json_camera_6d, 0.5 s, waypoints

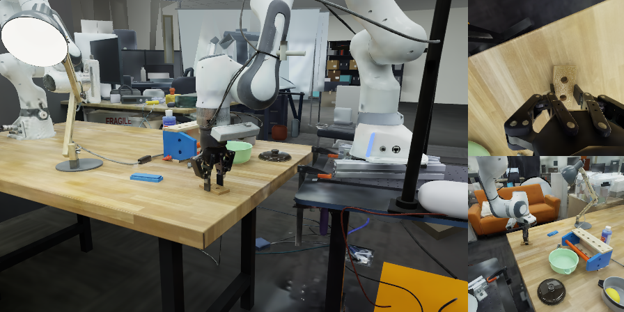R -56 81 957, -1 97 25, -75 16 -65, 40. Camera 328, 0 -97 -25
{"arm": {"position": [-0.056, 0.081, 0.957], "rotation": [0.665, 0.189, -0.722, -0.746, 0.161, -0.646], "gripper": 0.040}}

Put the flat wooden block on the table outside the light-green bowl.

{"arm": {"position": [-0.055, 0.081, 0.957], "rotation": [0.665, 0.189, -0.722, -0.746, 0.160, -0.646], "gripper": 0.060}}
